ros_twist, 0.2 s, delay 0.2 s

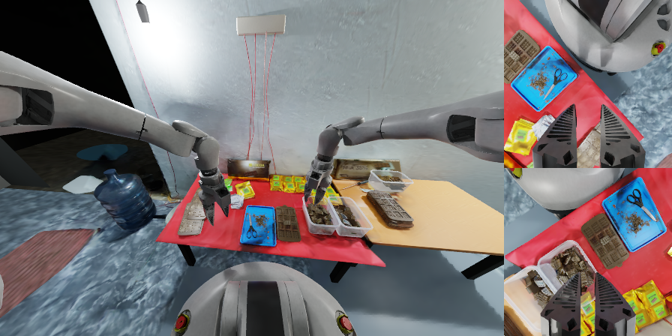R 548 -256 131, 1 0 -100, 61 79 1, 33. L 442 173 141, 0 0 -100, -65 76 0, 58. Base. Camera 39 25 657, 84 1 -55, 1 -100 -1

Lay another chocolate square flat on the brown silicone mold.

right_twist: {linear: {x: 0.016, y: -0.037, z: -0.040}, angular: {x: 0.02, y: -0.02, z: 0.31}}
right_gripper: {position: 0.033}
left_twist: {linear: {x: 0.000, y: 0.000, z: 0.000}, angular: {x: 0.00, y: 0.00, z: 0.00}}
left_gripper: {position: 0.060}
cmd_vel: {linear: {x: 0.000, y: 0.000}, angular: {z: 0.00}}
